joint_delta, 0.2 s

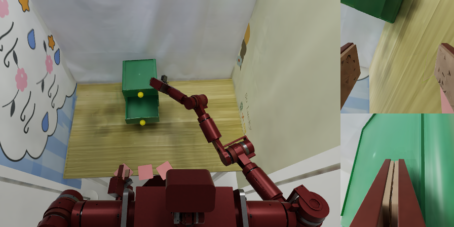R joints 156 -114 -98 -27 27 35 25, 651 130 232, 66 62 -42, 11 -63 -77, 0. L joints 140 99 -60 -107 -41 -26 129, 215 269 88, 97 -4 -23, -23 -39 -89, 50. Camera -1 53 1313, 40 -1 -92, 0 -100 1

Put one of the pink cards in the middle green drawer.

R500500500501500499500500 L584507463493601543533499
